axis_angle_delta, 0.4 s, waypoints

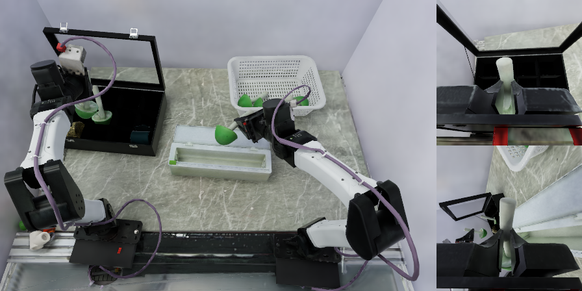R 329 -70 195, 73 40 -55, -39 -41 -82, 11. L 389 414 237, 91 3 -42, -1 -100 -8, 12. Camera -191 -28 939, 50 2 -87, 8 -100 2

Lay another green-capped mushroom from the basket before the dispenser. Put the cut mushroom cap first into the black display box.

right position: -9.0 1.5 -4.1; rotation: 0.69 0.39 -0.61 7.6; gripper: 0.0
left position: 4.1 10.7 -1.4; rotation: -0.37 -0.68 0.63 23.0; gripper: 0.0
